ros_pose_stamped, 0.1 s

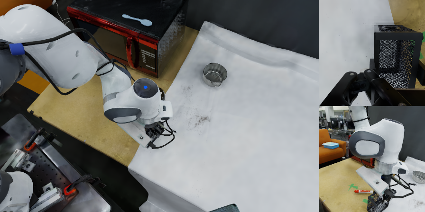R 500 -180 90, 0 0 -100, 1 100 0, 61. Camera 286 -415 943, 34 29 -89, 65 -76 0
pose: {position: {x: 0.5002, y: -0.1802, z: 0.0900}, orientation: {x: -0.003, y: -1.000, z: -0.002, w: 0.001}}
gripper: {position: 0.0611}

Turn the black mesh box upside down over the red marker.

pose: {position: {x: 0.4972, y: -0.1767, z: 0.1061}, orientation: {x: -0.002, y: -1.000, z: -0.011, w: 0.004}}
gripper: {position: 0.0217}
